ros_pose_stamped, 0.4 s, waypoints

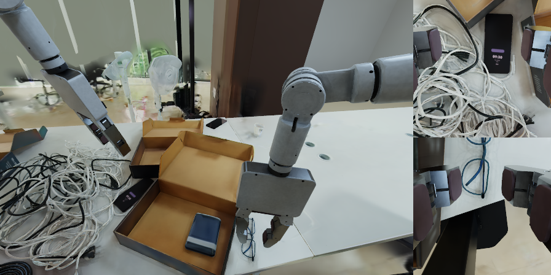R 343 -177 61, 0 0 -100, -22 -98 0, 58. L 584 298 229, 22 -16 -96, -60 -80 -1, 102. Base. Camera 54 -5 609, 84 -4 -54, -2 -100 3
right_pose: {position: {x: 0.3428, y: -0.1771, z: 0.0607}, orientation: {x: 0.994, y: -0.110, z: 0.001, w: 0.000}}
right_gripper: {position: 0.0584}
left_pose: {position: {x: 0.5843, y: 0.2981, z: 0.2288}, orientation: {x: 0.939, y: -0.316, z: 0.133, w: 0.040}}
left_gripper: {position: 0.1020}
base: {forward: 0.0000, left: 0.0000, turn_left: 0.000}

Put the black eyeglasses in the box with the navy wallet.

right_pose: {position: {x: 0.3420, y: -0.1782, z: 0.0300}, orientation: {x: 0.995, y: -0.101, z: 0.000, w: 0.003}}
right_gripper: {position: 0.0578}
left_pose: {position: {x: 0.5843, y: 0.2978, z: 0.2289}, orientation: {x: 0.938, y: -0.316, z: 0.133, w: 0.040}}
